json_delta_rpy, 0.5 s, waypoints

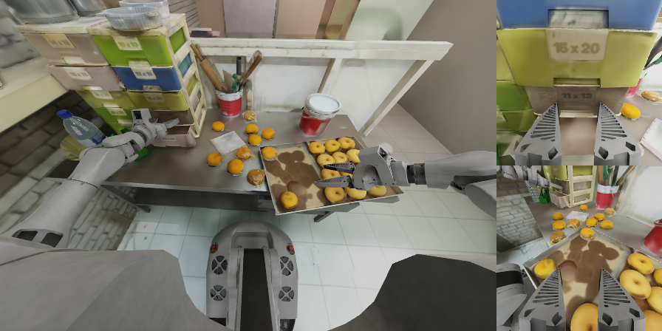R 364 -282 123, 43 56 -71, 80 -60 0, 93. L 684 468 151, 94 2 -34, 2 -100 1, 95. Base. Head 0 54. Camera 48 25 613, 59 1 -81, 1 -100 0

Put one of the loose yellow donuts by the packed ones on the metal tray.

{"right": {"position": {"x": -0.2, "y": 0.0, "z": -0.4}, "rotation": {"roll": -0.1, "pitch": 0.1, "yaw": -0.2}, "grip": 0.78}, "left": {"position": {"x": -56.1, "y": 3.3, "z": 12.2}, "rotation": {"roll": 0.4, "pitch": 0.2, "yaw": 0.4}}}
